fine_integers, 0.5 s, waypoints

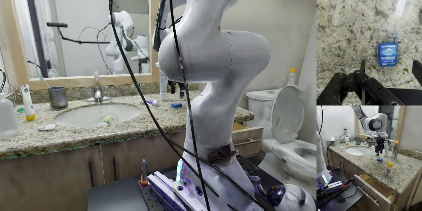R 497 -177 73, 0 0 -100, 98 17 0, 74. Camera -332 271 306, 88 -36 -30, -38 -93 0
49700,-17691,7261,-20180,-24039,-14,7417

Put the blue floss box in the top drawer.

50449,-18017,1273,-19477,-24632,-36,7424
